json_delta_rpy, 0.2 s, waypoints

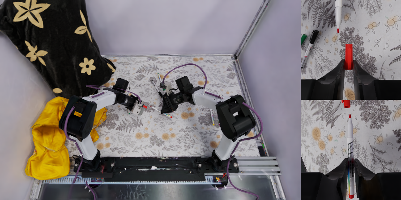R 279 -42 80, 4 78 -63, 75 -43 -49, 9. L 318 75 66, -1 -78 -63, -76 42 -50, 11. Camera -170 11 972, 50 2 -87, 0 -100 -2

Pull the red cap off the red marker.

{"right": {"position": {"x": -5.8, "y": -0.1, "z": -2.0}, "rotation": {"roll": 1.0, "pitch": -0.4, "yaw": 1.9}, "grip": 0.00}, "left": {"position": {"x": 3.6, "y": -2.2, "z": 8.4}, "rotation": {"roll": -1.3, "pitch": 0.4, "yaw": -0.6}, "grip": 0.01}}
